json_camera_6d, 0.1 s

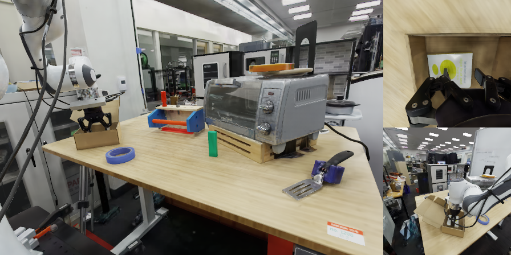R -427 37 934, 12 95 29, -96 19 -21, 60. Camera 299, -7 -96 -28
{"arm": {"position": [-0.427, 0.037, 0.934], "rotation": [0.255, 0.254, -0.933, -0.959, 0.187, -0.212], "gripper": 0.060}}

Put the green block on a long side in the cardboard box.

{"arm": {"position": [-0.429, 0.036, 0.934], "rotation": [0.255, 0.251, -0.934, -0.959, 0.187, -0.212], "gripper": 0.060}}
